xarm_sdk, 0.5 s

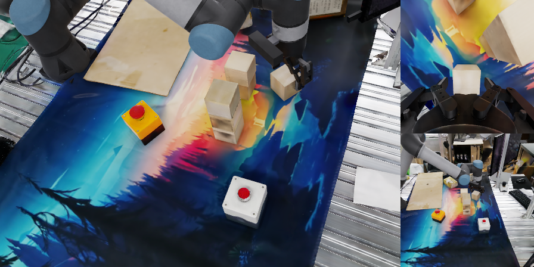R 671 131 52, 0 0 -100, -85 52 0, 85. Camera 853 -436 770, -37 39 -84, 88 45 -18
arm.set_servo_cartesian([671.3, 130.6, 52.4, 180.0, -0.2, -121.5])
arm.set_gripper_position(848)

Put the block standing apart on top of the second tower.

arm.set_servo_cartesian([669.5, 130.4, 47.8, 179.9, -0.2, -121.4])
arm.set_gripper_position(261)
